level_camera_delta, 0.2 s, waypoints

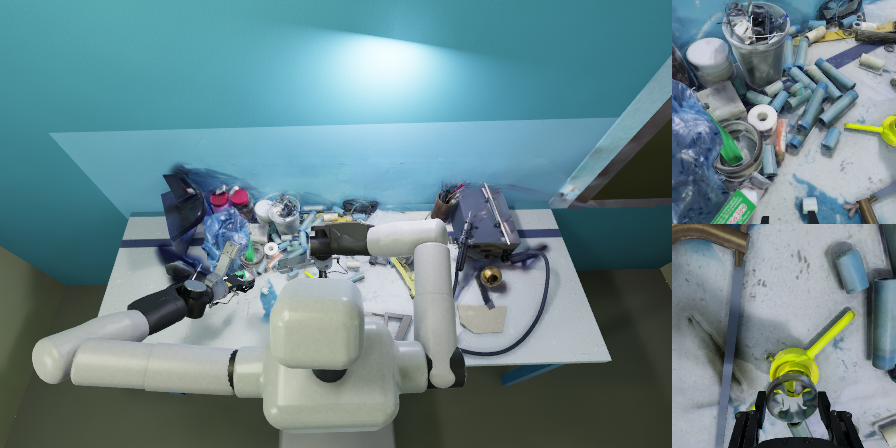R -56 1197 510, 0 100 0, -2 0 100, 48. L -314 1144 490, 30 79 54, 88 -1 -48, 37. Camera 1268, -1 85 53, 100 1 0

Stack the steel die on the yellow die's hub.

R501507502500500500456 L500500500500500500501
